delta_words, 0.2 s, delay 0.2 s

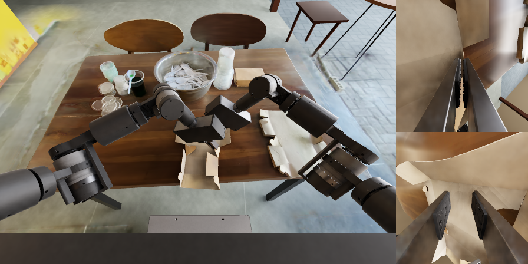R 42 593 415, -59 81 5, 81 59 -7, 26. L 61 581 321, 52 85 -6, 83 -52 -21, 2. Base. Head 0 56. Camera 618, -1 83 55, 100 1 0

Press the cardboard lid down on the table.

R down 1 open 1 L right 0 tipaway 0 open 25 B500500500
